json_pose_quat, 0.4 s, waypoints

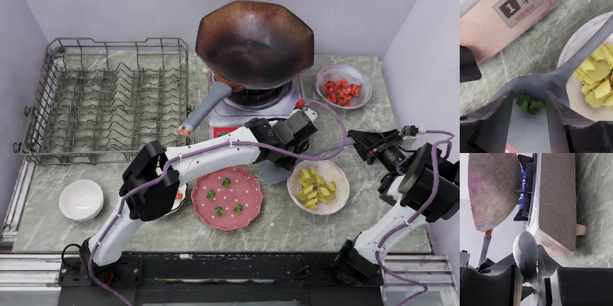R 347 -355 124, 87 49 -3, 5 -15 -99, 13. L 284 -153 110, 50 -35 -79, -57 -82 0, 37. Camera -179 23 956, 48 -4 -87, -1 -100 4
{"right": {"position": [0.347, -0.355, 0.124], "rotation": [0.571, -0.646, 0.315, -0.397], "gripper": 0.013}, "left": {"position": [0.284, -0.153, 0.110], "rotation": [0.096, 0.904, -0.280, 0.307], "gripper": 0.037}}

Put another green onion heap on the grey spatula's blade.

{"right": {"position": [0.346, -0.355, 0.124], "rotation": [0.570, -0.647, 0.312, -0.398], "gripper": 0.000}, "left": {"position": [0.268, -0.096, 0.135], "rotation": [0.093, 0.906, -0.279, 0.303], "gripper": 0.044}}
